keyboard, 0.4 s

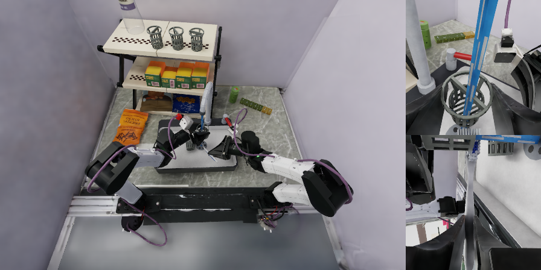R 55 731 337, -89 32 33, 36 93 8, 12. L 20 676 433, 83 -12 54, 53 -13 -84, 57. Camera 864, 2 86 51, 100 -2 0

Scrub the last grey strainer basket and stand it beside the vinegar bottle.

R> a1 r1 w1 x12 L> x41
